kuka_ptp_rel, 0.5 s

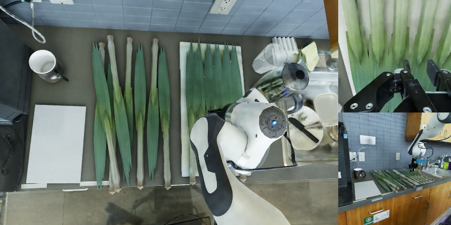R joints 25 19 -41 -125 27 150 -29, 589 -171 201, 24 -4 -97, 13 99 -1, 31. Camera 489 141 998, 15 -16 -97, -16 -98 14

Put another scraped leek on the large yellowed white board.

PTP_REL {A1 4.71, A2 -1.90, A3 1.19, A4 -1.74, A5 -4.22, A6 1.27, A7 7.67}
GRIP(31.7)
